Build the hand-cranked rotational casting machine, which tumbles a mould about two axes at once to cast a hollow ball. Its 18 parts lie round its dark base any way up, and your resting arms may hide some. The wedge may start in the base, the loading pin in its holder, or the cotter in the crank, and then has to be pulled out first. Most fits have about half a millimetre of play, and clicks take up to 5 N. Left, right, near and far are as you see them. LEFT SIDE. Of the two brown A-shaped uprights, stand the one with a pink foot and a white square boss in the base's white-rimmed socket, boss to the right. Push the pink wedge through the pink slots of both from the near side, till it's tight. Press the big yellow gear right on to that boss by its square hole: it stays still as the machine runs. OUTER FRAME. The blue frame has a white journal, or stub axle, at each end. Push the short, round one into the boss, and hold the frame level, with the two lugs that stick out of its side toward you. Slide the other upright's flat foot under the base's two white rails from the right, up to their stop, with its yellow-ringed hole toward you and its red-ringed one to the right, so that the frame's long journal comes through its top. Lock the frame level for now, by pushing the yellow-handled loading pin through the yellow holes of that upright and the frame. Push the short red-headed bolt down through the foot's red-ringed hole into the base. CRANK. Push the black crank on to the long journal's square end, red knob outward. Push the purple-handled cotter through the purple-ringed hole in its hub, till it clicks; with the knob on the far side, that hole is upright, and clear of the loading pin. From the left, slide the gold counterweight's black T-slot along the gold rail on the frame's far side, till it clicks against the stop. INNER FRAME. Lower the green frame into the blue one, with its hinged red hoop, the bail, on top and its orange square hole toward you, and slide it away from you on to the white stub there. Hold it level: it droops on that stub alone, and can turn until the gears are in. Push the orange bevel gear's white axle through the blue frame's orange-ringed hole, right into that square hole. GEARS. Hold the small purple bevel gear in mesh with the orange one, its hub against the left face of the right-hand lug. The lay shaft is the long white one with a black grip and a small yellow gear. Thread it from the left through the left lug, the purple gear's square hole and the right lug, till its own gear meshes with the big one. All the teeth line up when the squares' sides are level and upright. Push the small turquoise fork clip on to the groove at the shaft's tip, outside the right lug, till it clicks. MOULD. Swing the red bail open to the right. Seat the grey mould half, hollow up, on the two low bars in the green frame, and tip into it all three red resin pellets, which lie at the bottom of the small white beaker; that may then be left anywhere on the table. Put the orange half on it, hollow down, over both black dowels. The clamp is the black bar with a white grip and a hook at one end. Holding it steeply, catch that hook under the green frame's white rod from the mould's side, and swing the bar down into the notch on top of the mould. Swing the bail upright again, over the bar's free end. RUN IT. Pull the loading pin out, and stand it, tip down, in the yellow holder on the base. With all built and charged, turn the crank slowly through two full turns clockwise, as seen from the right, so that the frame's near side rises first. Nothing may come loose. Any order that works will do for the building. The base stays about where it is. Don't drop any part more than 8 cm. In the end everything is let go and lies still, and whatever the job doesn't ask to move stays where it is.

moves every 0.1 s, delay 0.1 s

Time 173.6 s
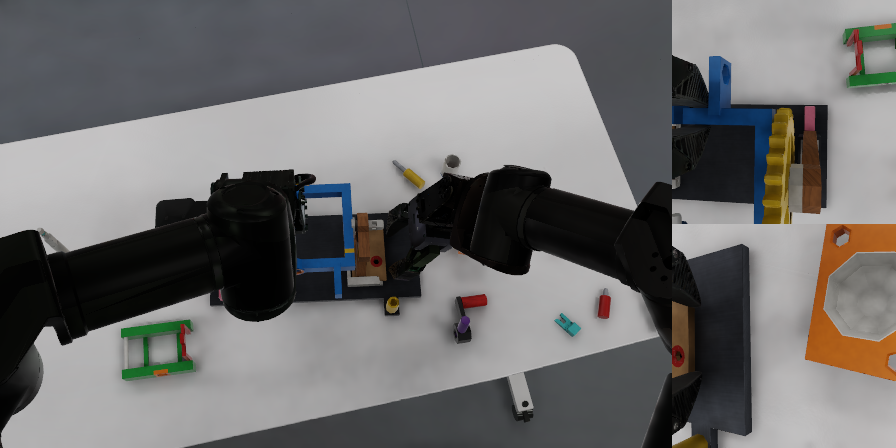C568 R522771346460592499503500400057e585655292 L480738330501600500497500600014e426645279

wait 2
R499500500
hold
R498500500
R497499500
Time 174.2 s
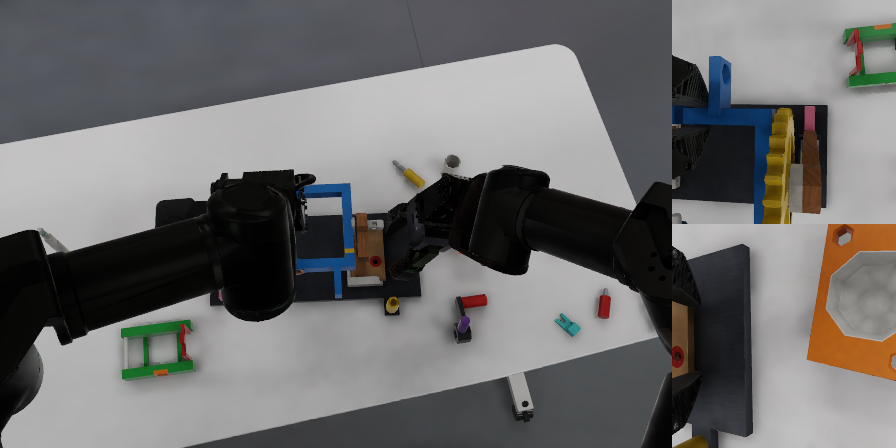C568 R522771346460592499502500400057e585655292 L480738330501600500497500600014e426645279

R498499500
hold
hold
hold
R507490500500500500468
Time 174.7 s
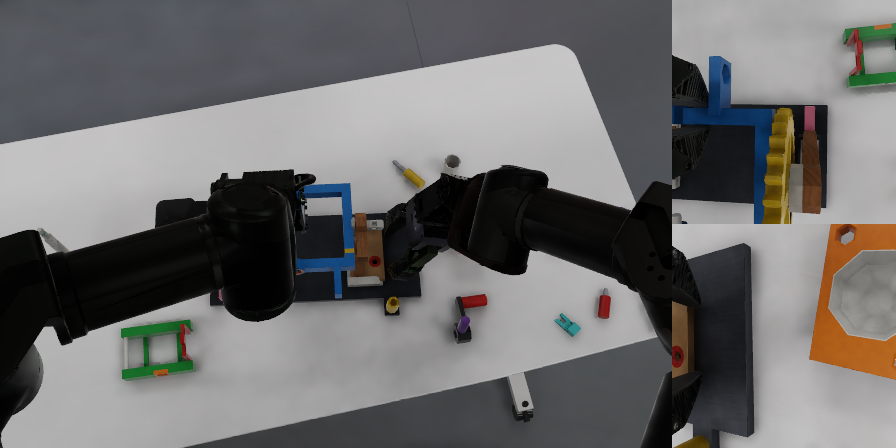C568 R521771346461592499502500400057e585655292 L480738330501600500497500600014e426645279

R516480500500500500468
R524473508500506499475
R529473515500511498490
R521479522501514499500
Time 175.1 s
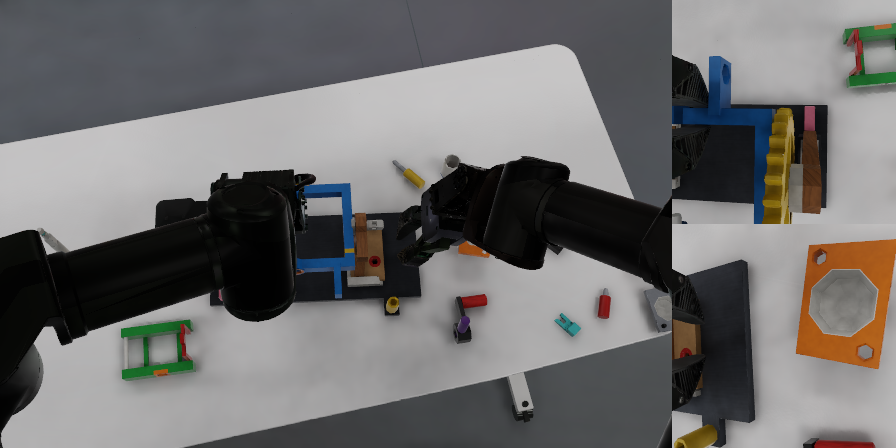C568 R528764348461592500497499400027e589651291 L480738330501600500497500600014e426645279

R515485527501516499500
R512490526500517498500
R511490527500517498500
R509491526500517500500
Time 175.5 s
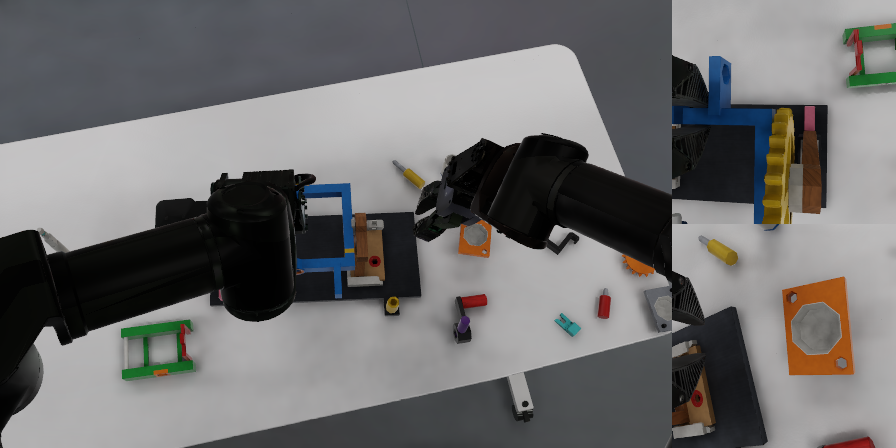C568 R534758357464593509474499404026e590648291 L480738330501600500497500600014e426645279

R510492526501517500500
R511494526501517500500
R510494526501517500500
R507497516500510500500
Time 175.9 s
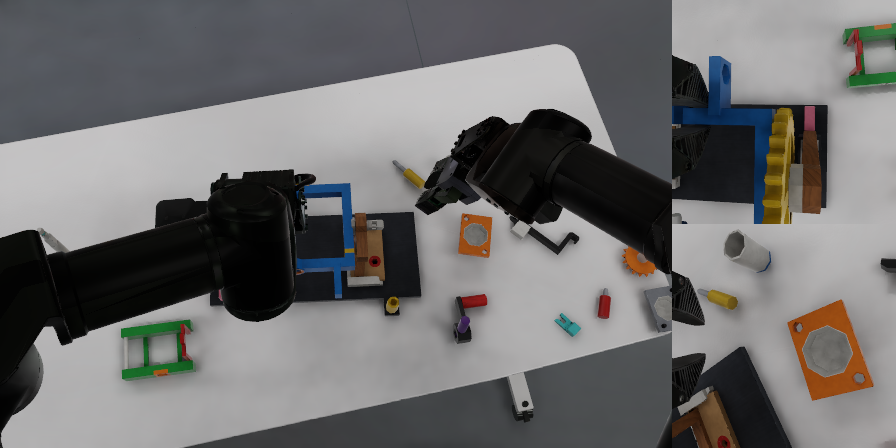C568 R537755368468593519450500413026e587648292 L480738330501600500497500600014e426645279

R505500513500507500500
R505503515500508500500
R505503516500508500500
R505503513500507500500
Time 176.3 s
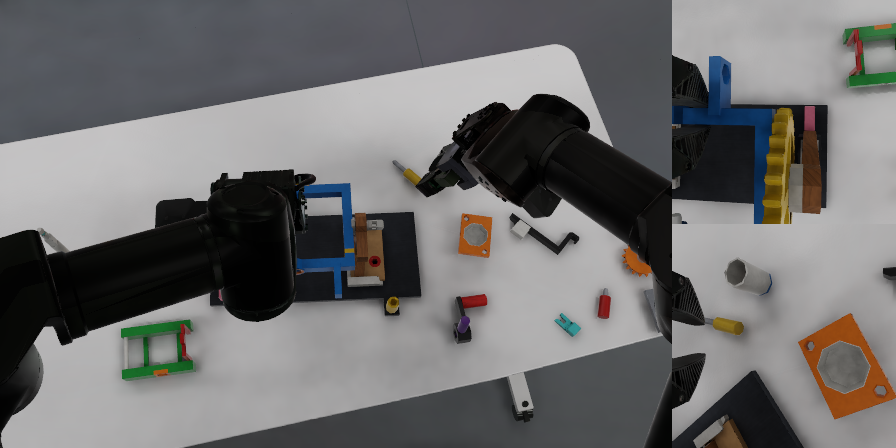C568 R538754375470592523440500420026e583650294 L480738330501600500497500600014e426645279

R505502509500504500500
R502505504
R500507502
R499509501
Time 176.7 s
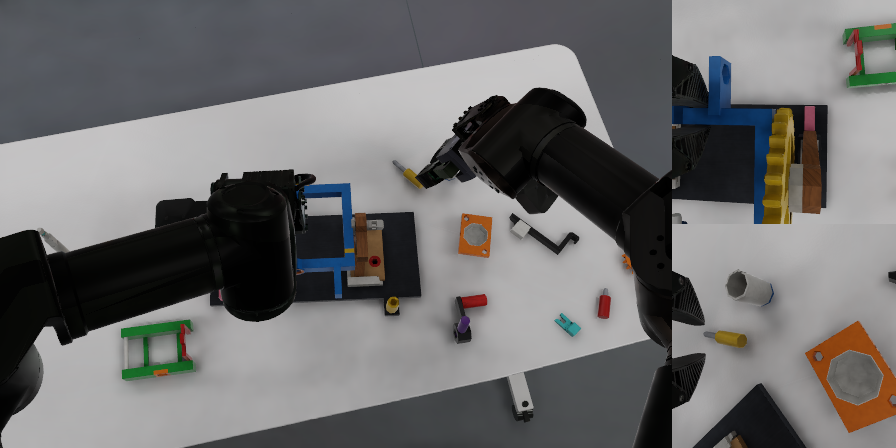C568 R539756378470592525436500423026e580652295 L480738330501600500497500600014e426645279

R499508502
R500508502
R500507501
R501504500
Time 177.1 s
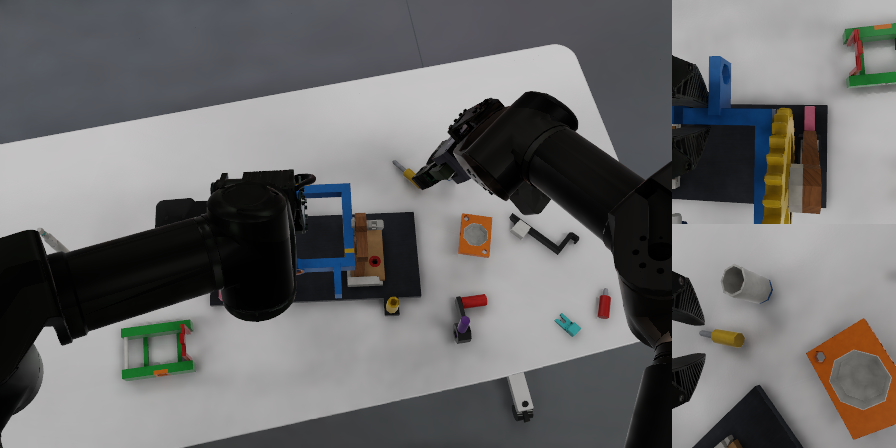C568 R538758379470592524436500423026e578654295 L480738330501600500497500600014e426645279

R501502500
hold
hold
hold
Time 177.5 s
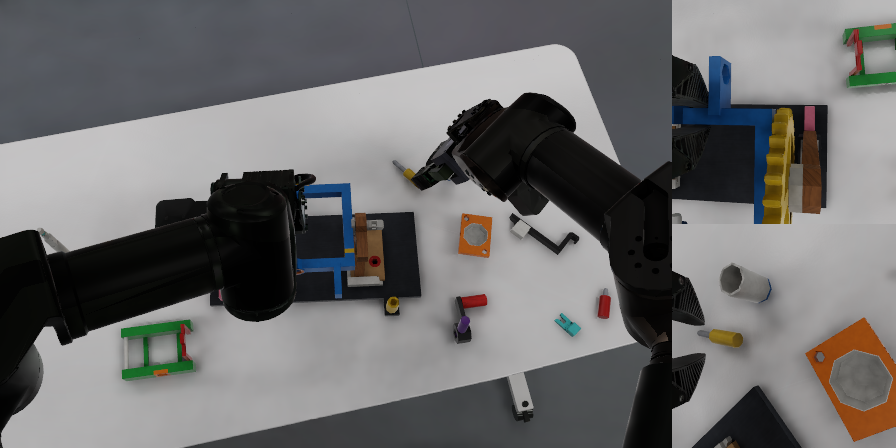C568 R538759379470592524436500423026e576655295 L480738330501600500497500600014e426645279

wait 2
R498510503500506499500
R495518506499511499500
R492520504498510500500
R496514504499507500500
R499511503500503499500
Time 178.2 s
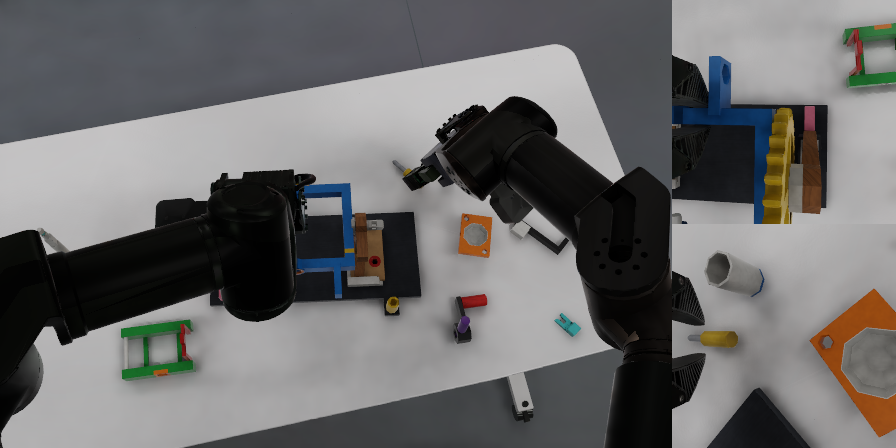C568 R536765381474593527428500431026e571659296 L480738330501600500497500600014e426645279

R498510502
R498508501
R499507501
R500506502
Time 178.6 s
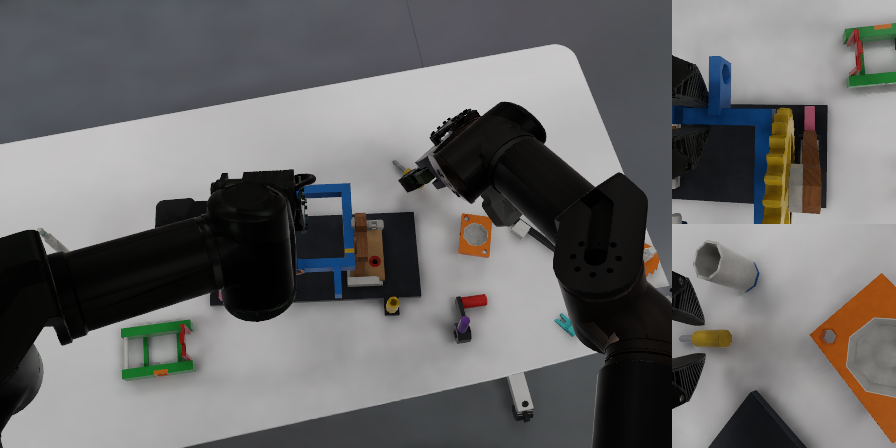C568 R535768382475593527427500432026e566662296 L480738330501600500497500600014e426645279

R499507502
R500506501
R500506501
R500505501
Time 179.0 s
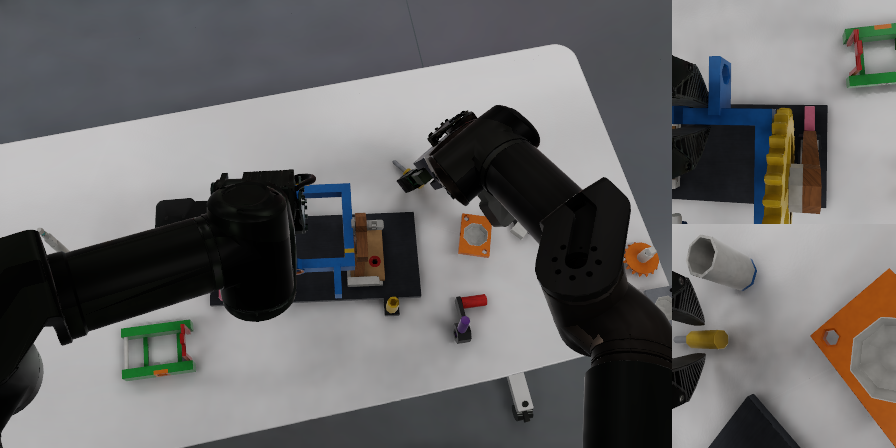C568 R534770383475593527427500432026e563664296 L480738330501600500497500600014e426645279

R500504500
hold
R500500500500500500482
R500500500500500500482
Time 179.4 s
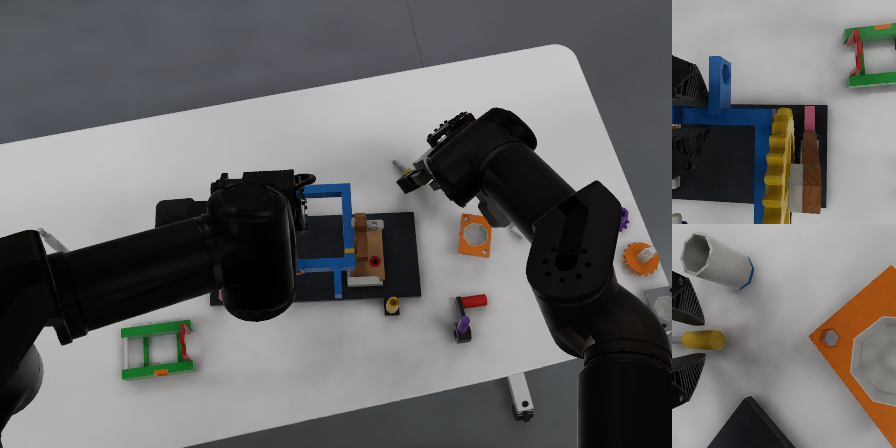C568 R534771383475593527427500432023e562665296 L480738330501600500497500600014e426645279

R500500500500500500486
R500500500500500500492
R500500500500500500492
R500500500500500500492
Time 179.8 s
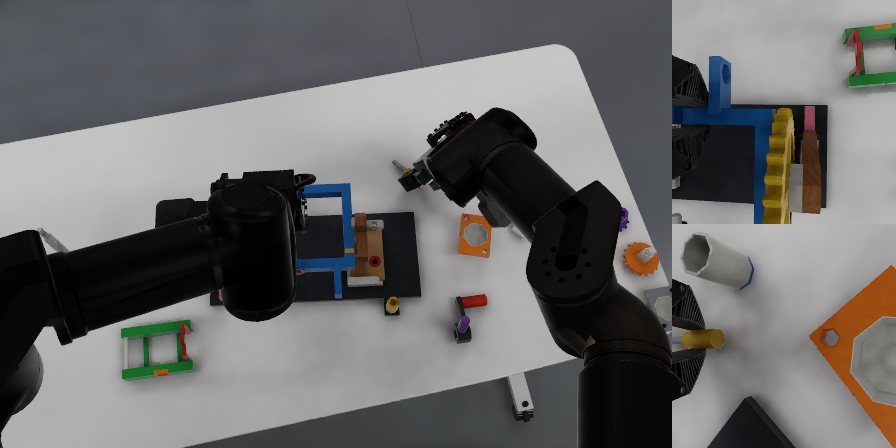C568 R534771383475593527427500432016e563664296 L480738330501600500497500600014e426645279

hold
hold
hold
hold
L500501500
L500501501
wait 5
L500500500
hold
hold
hold
hold
R500488495
R500476490
R498464482500494501490
R496460474500489502490
R496466469500485502490
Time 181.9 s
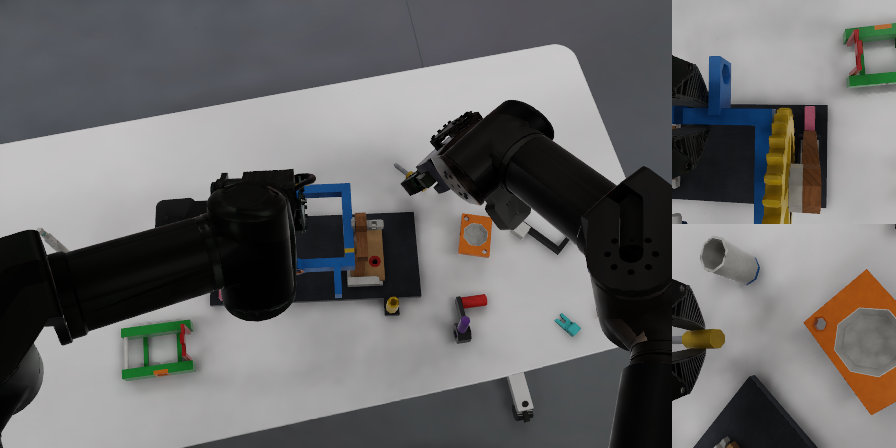C568 R534763376474593525430500428016e575657295 L480738330501600500496500600014e426645279

R497474469500483502490
R496480470500482502490
R497482472500482503490
R497482473501482503490
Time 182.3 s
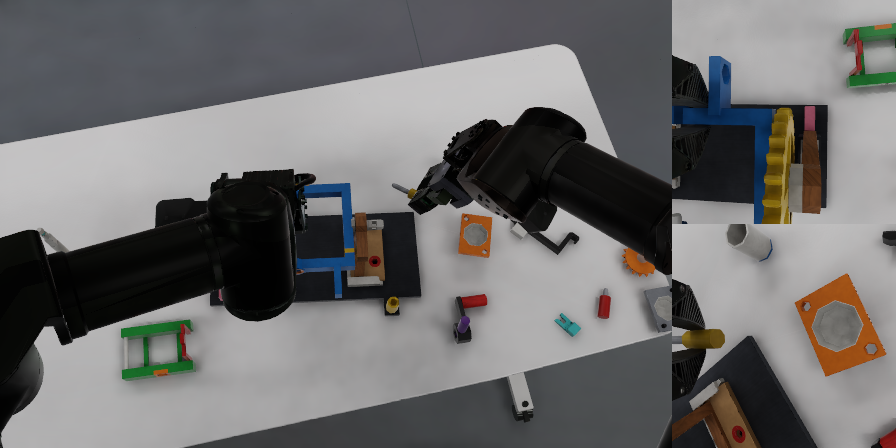C568 R533753364466592517450498413016e589648291 L480738330501600500496500600014e426645279

R498483474501483503490
R497483473501483504490
R497483474502483504490
R497482471502483504490
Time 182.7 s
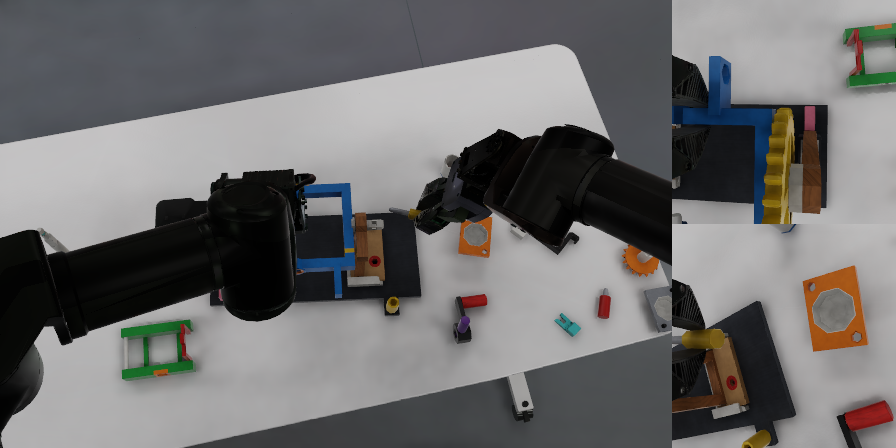C568 R532747352458590508474497403016e598644286 L480738330501600500496500600014e426645279

R496482470502484504490
R498488482502491503490
R495490486501494502490
R492489484501493502490
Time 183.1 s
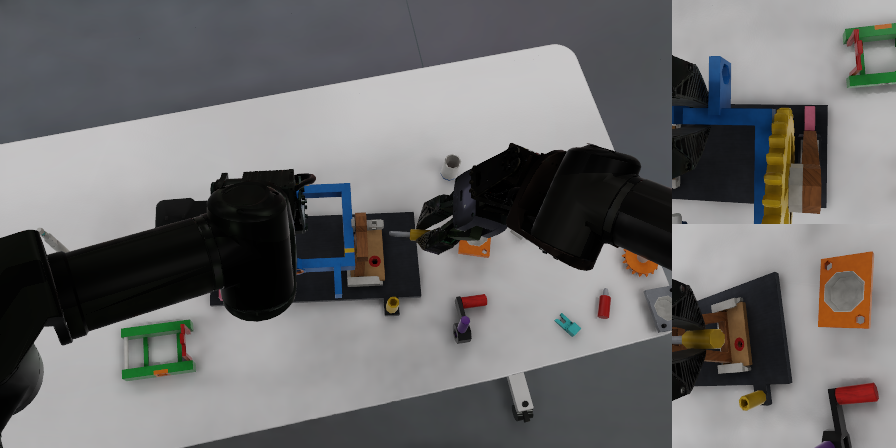C568 R531741342453588502492498400016e605641280 L480738330501600500497500600014e426645279

R492489485502493503490
R494491488501494502490
R496493490501496501490
R493495495
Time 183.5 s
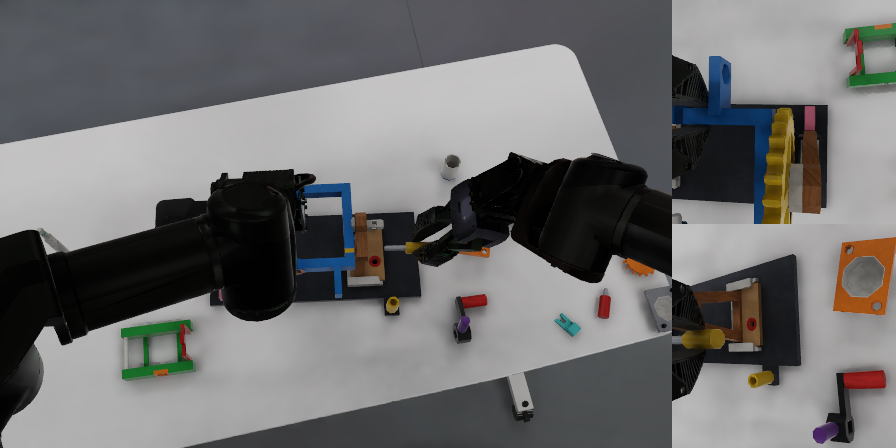C568 R529738337451587499501499400016e607640278 L480738330501600500497500600014e426645279

R493498499
R492498501
R491498501
R491499500
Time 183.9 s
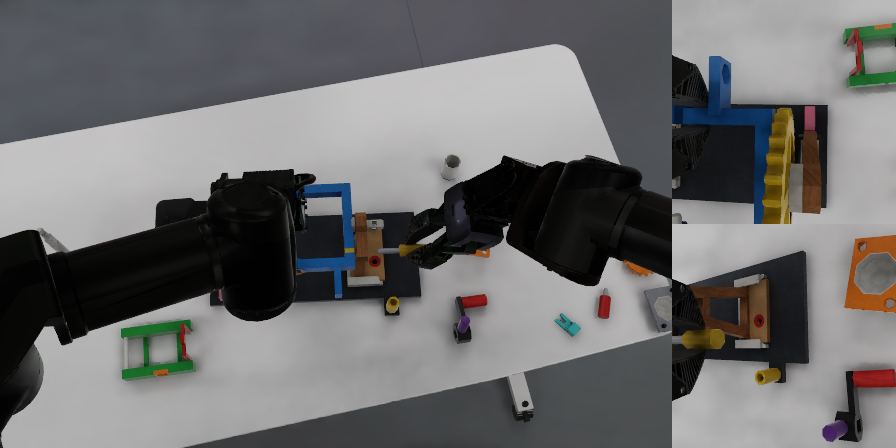C568 R526737336451587499502500400016e607640278 L480738330501600500497500600014e426645279

R493499500
R496499500
R498499500
hold
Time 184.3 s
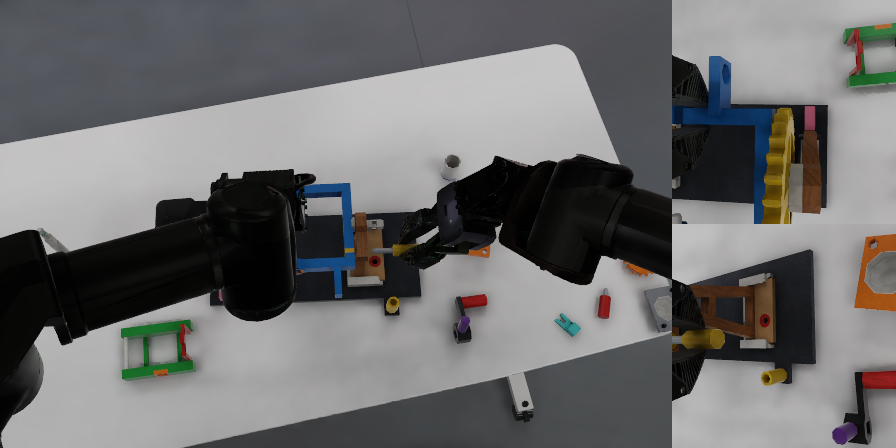C568 R524737336451587499502500400016e606640279 L480738330501600500497500600014e426645279

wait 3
R498500500
R497501500499499500490
R496501500
R497500501
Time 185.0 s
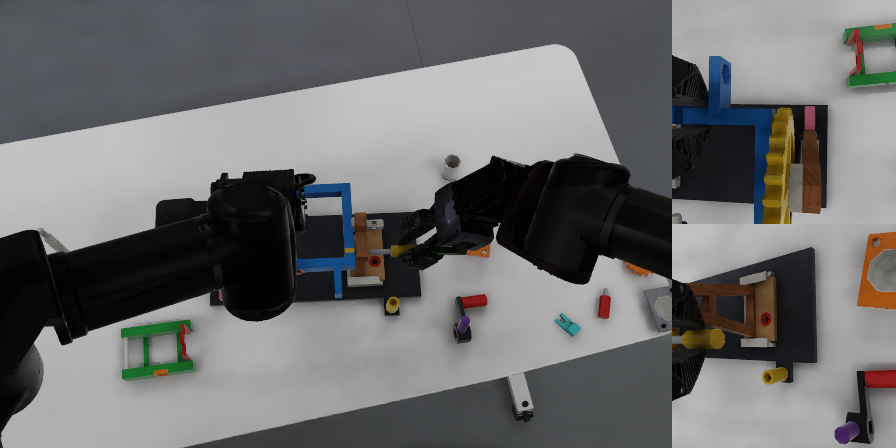C568 R523737335451587498503500400016e605640280 L480738330501600500497500600014e426645279

R497499500
R497500501
R497500501
R497500500
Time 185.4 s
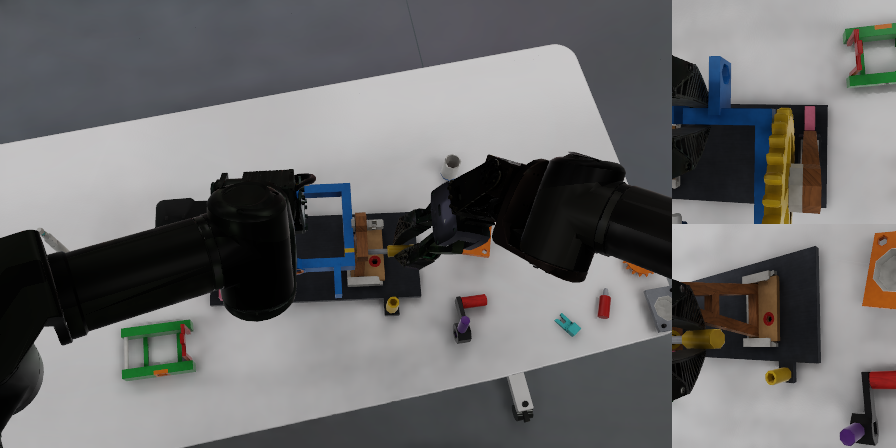C568 R522737335451587498503499400016e604640281 L480738330501600500497500600014e426645279

R496500501
R493500500
R494500500
R494500500
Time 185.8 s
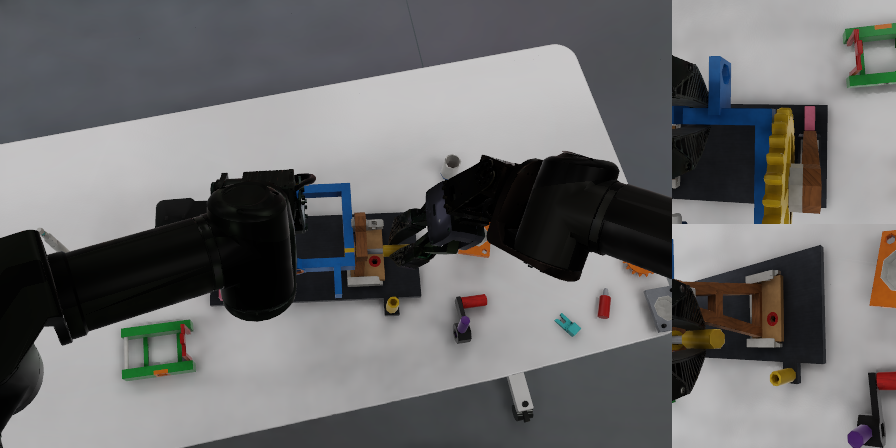C568 R520737335450587498503499400016e603640281 L480738330501600500496500600014e426645279

R493500500
R494500500
R497500500
R497500500
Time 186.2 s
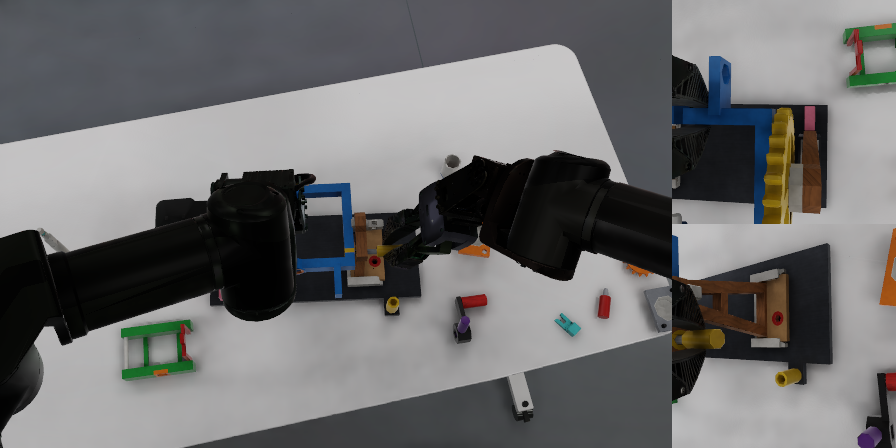C568 R518737335451587498503499400016e602640282 L480738330501600500496500600014e426645279

R497500500
R497500500
R497500500
R497500500
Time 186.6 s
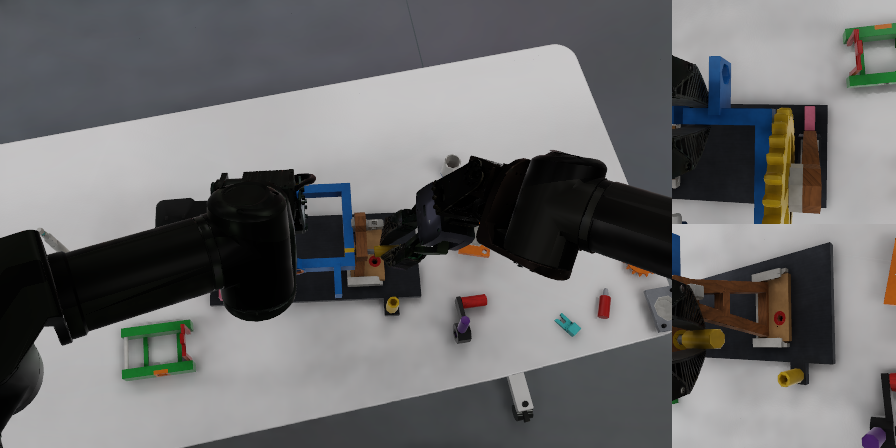C568 R517737335451587498503499400016e602640283 L480738330501600500496500600014e426645279

R495500501
R493500500
R493499500
R500500500
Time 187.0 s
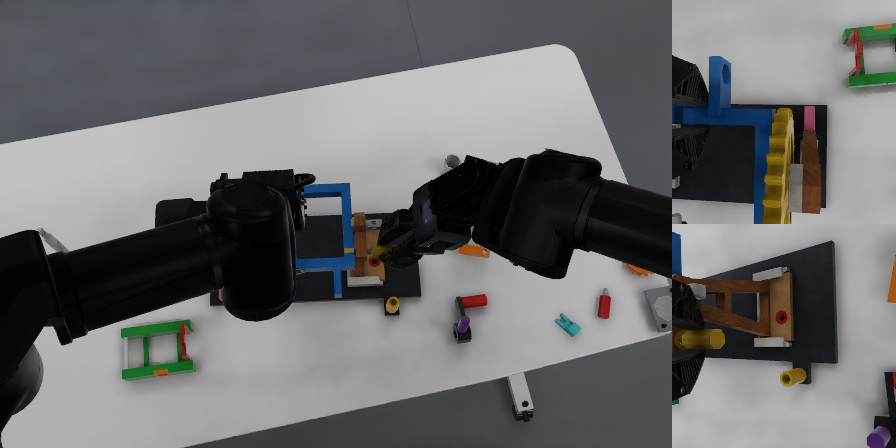C568 R516737335451587498503499400016e601640283 L480738330501600500496500600014e426645279

R500500500500500500490
hold
hold
hold
